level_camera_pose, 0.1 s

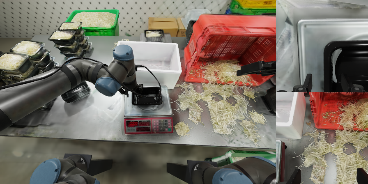R 419 327 275, 2 88 47, 100 0 -3, 87. L -45 577 328, 6 100 0, 100 -6 3, 50. Camera 742, -1 86 52, 100 2 0
R605582319502588547600500497087 L489644332506600500600494503050

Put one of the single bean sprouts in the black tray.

L484636333511599499599489503050
